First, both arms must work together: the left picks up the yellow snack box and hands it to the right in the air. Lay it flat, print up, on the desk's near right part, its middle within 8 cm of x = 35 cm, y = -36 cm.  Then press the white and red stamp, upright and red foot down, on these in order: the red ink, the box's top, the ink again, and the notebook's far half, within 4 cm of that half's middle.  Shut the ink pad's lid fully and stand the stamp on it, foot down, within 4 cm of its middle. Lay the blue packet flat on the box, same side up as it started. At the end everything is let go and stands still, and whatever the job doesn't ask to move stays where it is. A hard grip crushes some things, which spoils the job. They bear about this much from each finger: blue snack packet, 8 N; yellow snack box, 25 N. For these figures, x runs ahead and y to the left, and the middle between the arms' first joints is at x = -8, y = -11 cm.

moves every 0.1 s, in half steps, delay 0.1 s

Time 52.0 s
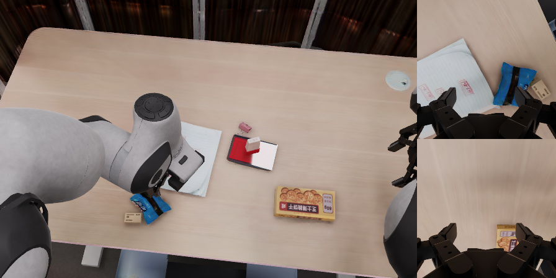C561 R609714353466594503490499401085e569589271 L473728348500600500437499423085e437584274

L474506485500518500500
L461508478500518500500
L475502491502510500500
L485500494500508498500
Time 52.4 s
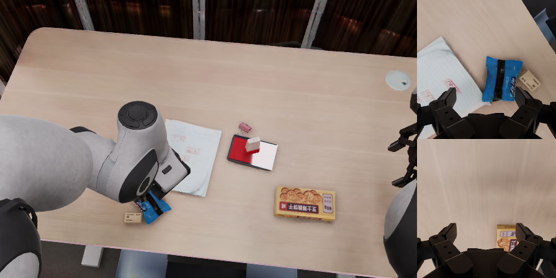C561 R609714353466594503490499401085e569589271 L467729345500600500429500430085e436583272

L485502492500508500500
L481504490500508500500
L483502494500508500500
L487502495500508500500
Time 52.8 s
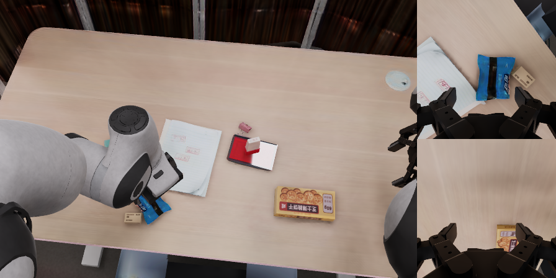C561 R609714353466594503490499401085e569589271 L465729343500600500425500434085e435582271

L485502496500506500500
L485500494500506500500
L487500493
L494500497
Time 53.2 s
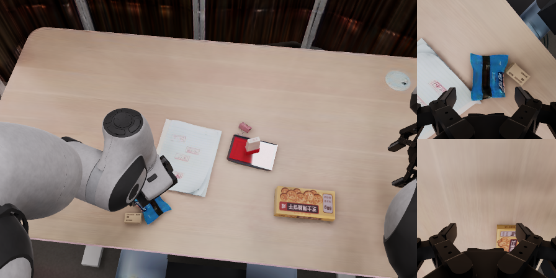C561 R609714353466594503490499401085e569589271 L462730342500600500422500437085e435582270

hold
hold
hold
L498526504500504500486
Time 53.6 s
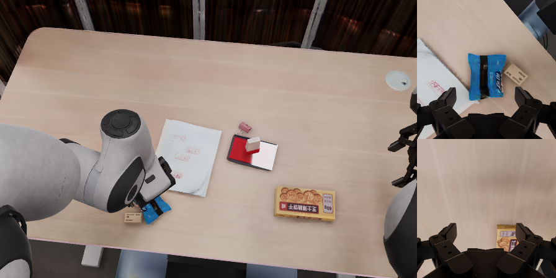C561 R609714353466594503490499401085e569589271 L461730341500600500422500437085e435583272

L496552504500504500486
L496564504500502500490
L498552504
L500524504
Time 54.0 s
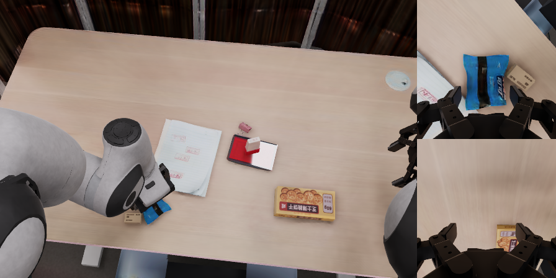C561 R609714353466594503490499401085e569589271 L461740342500600499421500439071e435586280

L500516502
L502512500
L506510497
L506506497500500500489
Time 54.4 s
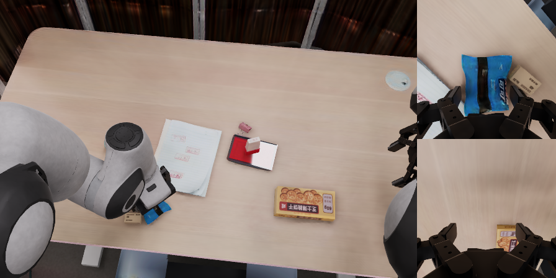C561 R609714353466594503490499401085e569589271 L461742342500600500421500439071e435587283

L502502500500500500489
L498502502500500500492
hold
hold
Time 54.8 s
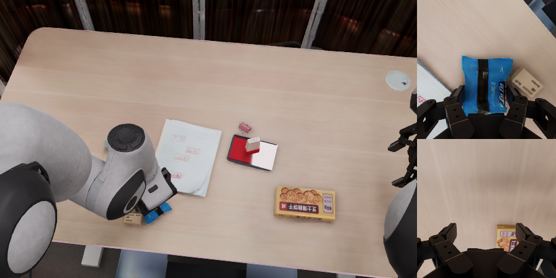C561 R609714353466594503490499401085e569589271 L462743341500600500421500439060e436587283

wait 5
L500490500
L500480500
L500460498
L500450496
L499466494
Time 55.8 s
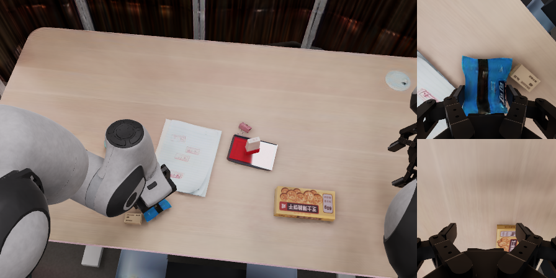C561 R609714353466594503490499401085e569589271 L461737342500600500421500439060e435585279

L499490494
L502506496
hold
hold
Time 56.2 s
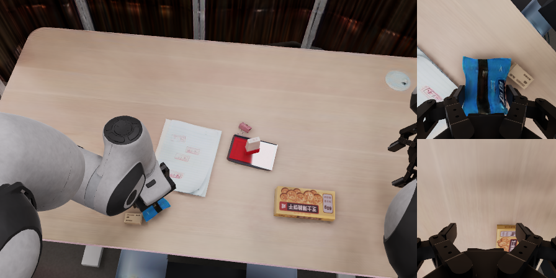C561 R609714353466594503490499401085e569589271 L461736342500600500421500439060e435584276

hold
hold
hold
hold
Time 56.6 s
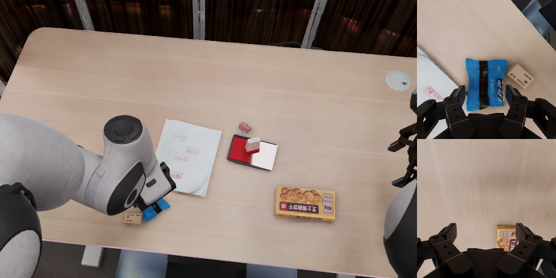C561 R609714353466594503490499401085e569589271 L462735342500600500421500439060e435584276

hold
hold
L500514500500502500510
L500528500500504500510
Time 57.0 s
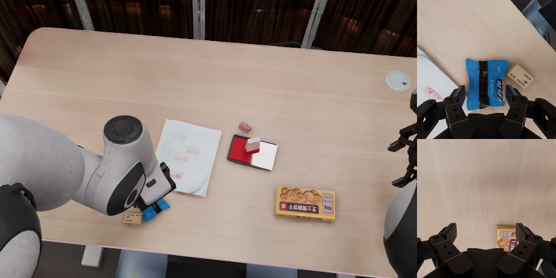C561 R609714353466594503490499401085e569589271 L462735341500600499421500439061e435584277

L500536502502504500507
L500534504
L500522504
L500514504
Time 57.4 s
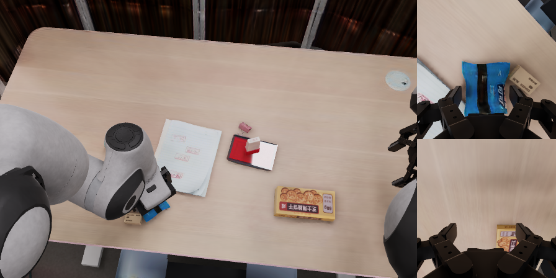C561 R609714353466594503490499401085e569589271 L462742341500600500419500441070e435587282

L500508504
L500506502
L500504502500500500488
L500502502500500500488
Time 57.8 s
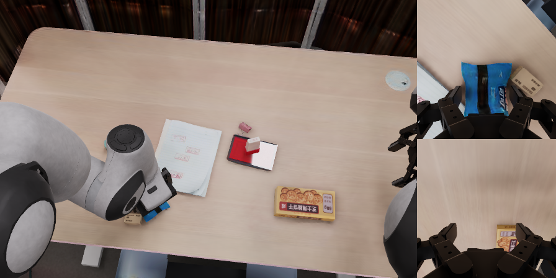C561 R609714353466594503490499401085e569589271 L462743341500600500419500441068e435587283

L498502502500500500491
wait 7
L500498502
L500494502
L500486500
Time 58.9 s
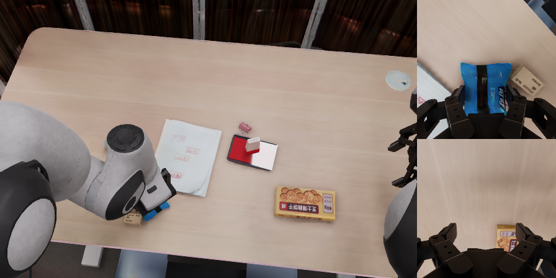C561 R609714353466594503490499401085e569589271 L461743342500600500419500441057e435587283

L502478498
L502462496
L502456496
L500470496
